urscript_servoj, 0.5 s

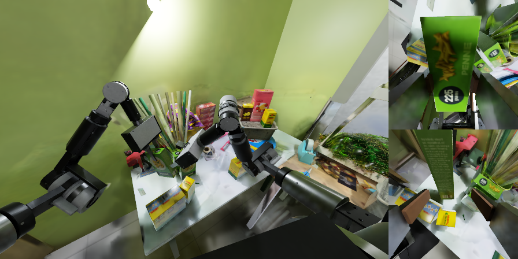R joints 163 -96 -119 -101 50 117 16, 499 -33 235, 37 50 -78, 80 -60 0, 65. L joints -153 -109 132 -80 -60 121 -133, 544 51 234, -19 -27 -95, 81 -58 0, 33. Torso joints 495. Base. Head -14 34. Camera 128 -12 643, 80 -20 -57, -25 -97 0
servoj([2.8367, -1.6828, -2.0792, -1.7548, 0.8778, 2.0428, 0.2789]) # right
rq_move(30) # right
servoj([-2.6754, -1.9055, 2.2993, -1.4001, -1.0529, 2.1143, -2.3245]) # left
rq_move(140) # left
set_torso([0.495])
set_base([0.000, 0.000, 0.0000])
set_head([-0.2480, 0.5996])

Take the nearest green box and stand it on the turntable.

servoj([2.8399, -1.6980, -2.1053, -1.7468, 0.8883, 2.0336, 0.2943]) # right
rq_move(29) # right
rq_move(162) # left
set_base([0.000, 0.000, -0.0005])
set_head([-0.2479, 0.5973])
